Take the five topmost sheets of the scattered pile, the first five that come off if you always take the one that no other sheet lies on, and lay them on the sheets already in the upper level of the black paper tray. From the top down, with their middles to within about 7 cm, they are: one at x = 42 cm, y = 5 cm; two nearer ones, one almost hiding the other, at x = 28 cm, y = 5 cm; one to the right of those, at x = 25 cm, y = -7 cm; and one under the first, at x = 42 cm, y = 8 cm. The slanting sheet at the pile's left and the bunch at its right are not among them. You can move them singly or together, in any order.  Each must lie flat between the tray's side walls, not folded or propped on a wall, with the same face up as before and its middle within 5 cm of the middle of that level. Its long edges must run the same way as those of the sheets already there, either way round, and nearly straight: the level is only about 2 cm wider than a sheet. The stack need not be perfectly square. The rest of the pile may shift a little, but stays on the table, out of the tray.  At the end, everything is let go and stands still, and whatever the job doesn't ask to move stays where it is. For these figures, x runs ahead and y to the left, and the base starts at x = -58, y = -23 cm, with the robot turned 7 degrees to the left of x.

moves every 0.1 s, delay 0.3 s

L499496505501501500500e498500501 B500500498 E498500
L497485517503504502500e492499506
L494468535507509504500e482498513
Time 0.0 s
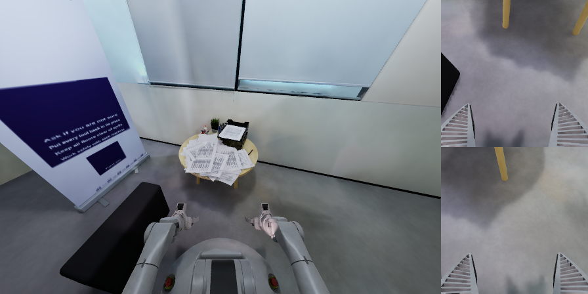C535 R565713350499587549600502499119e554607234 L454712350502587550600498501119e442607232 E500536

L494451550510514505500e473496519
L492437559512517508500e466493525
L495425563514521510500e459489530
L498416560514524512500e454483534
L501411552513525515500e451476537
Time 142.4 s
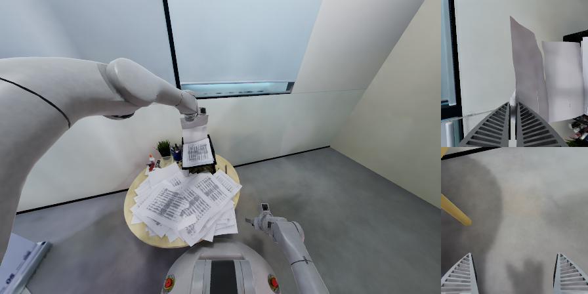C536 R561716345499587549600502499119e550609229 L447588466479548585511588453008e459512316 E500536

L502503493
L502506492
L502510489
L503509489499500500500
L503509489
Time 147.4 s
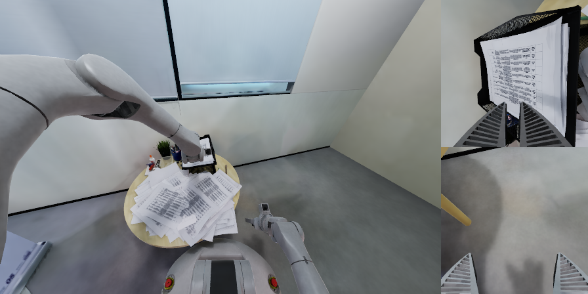C536 R561716345499587549600502499119e550609229 L457633416480559578514581443019e447509316 E500536

L503489489
L504489489
L503491492
L502495497
L501498500e504496499
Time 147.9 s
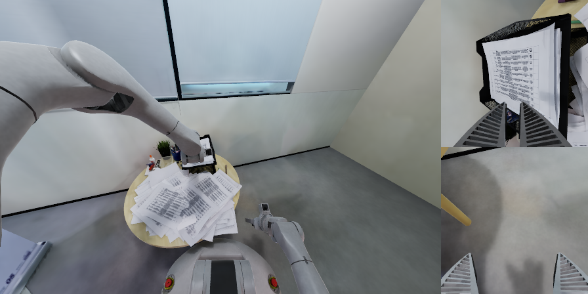C536 R561716345499587549600502499119e550609229 L458629410480559578514581442019e446505315 E500536

L501499500e505497499
L504498501
L504498501
L503499501
L503499500
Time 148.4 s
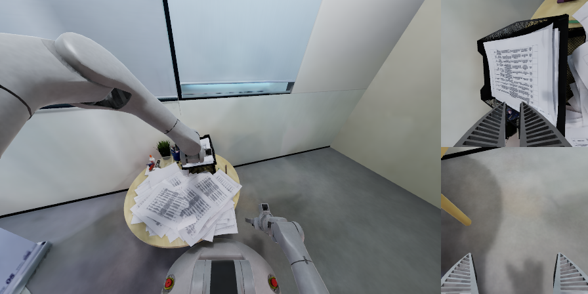C536 R561716345499587549600502499119e550609229 L458628408479559578514581443019e446503315 E500536

L502500500
hold
hold
hold
hold
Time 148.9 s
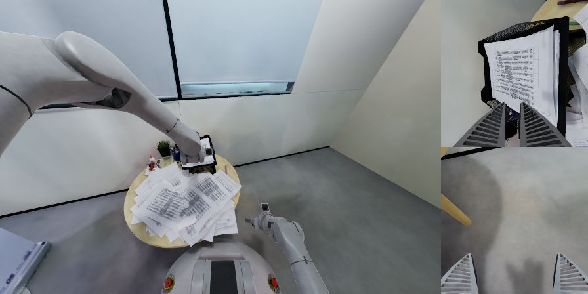C536 R561716345499587549600502499119e550609229 L459628409480559578514581443019e446502314 E500536

L498496497499500499500e496493497
L494487487494500498500e488476490
L489474473489500498500e478457480
L486462462486500498500e472444469
L489458456486501497500e471443462
L493460458489501497500e474452462
L494471470493500498500e482469472
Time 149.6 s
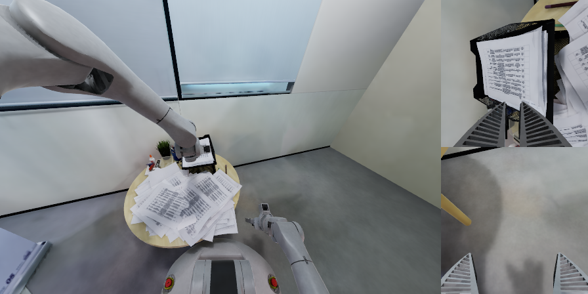C536 R561716345499587549600502499119e550609229 L457623400482569570516573433019e442493310 E500536

L496485488e491486486
L497495498
L498499499
L498500499
L498500499
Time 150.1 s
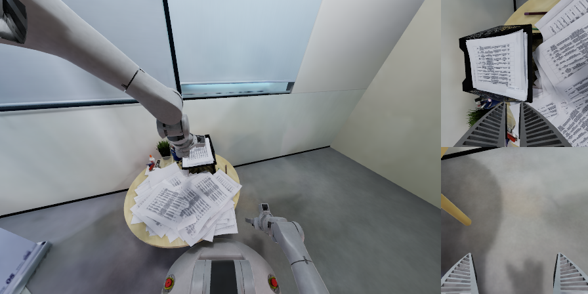C536 R561716345499587549600502499119e550609229 L455611385486579560518562423019e433476298 E500536

L498500499
hold
hold
hold
hold
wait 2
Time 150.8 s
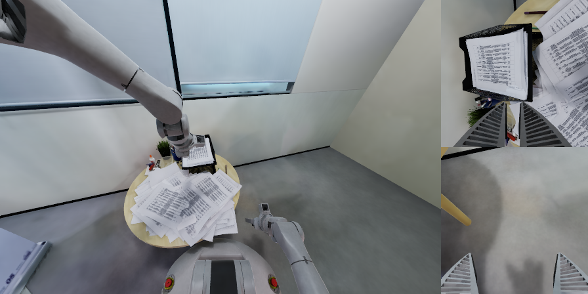C536 R561716345499587549600502499119e550609229 L455611385486579560518562423019e433476298 E500536

hold
hold
hold
hold
hold
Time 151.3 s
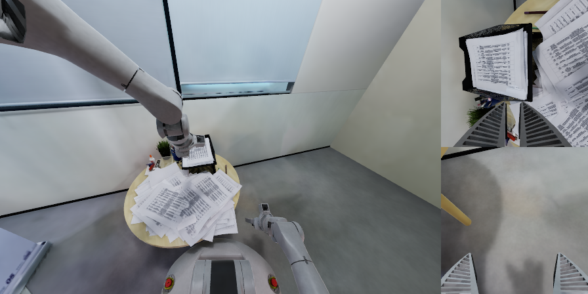C536 R561716345499587549600502499119e550609229 L455611385485579560518562423019e433476298 E500536

hold
hold
hold
hold
hold
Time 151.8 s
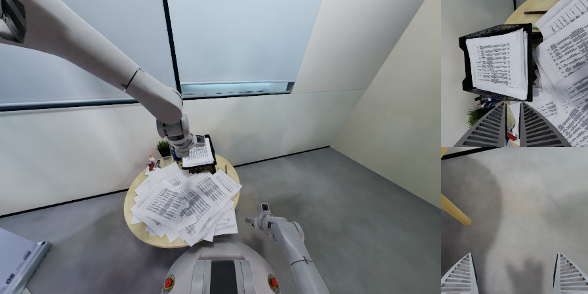C536 R561716345499587549600502499119e550609229 L455611385485579560518562423019e433476298 E500536

done
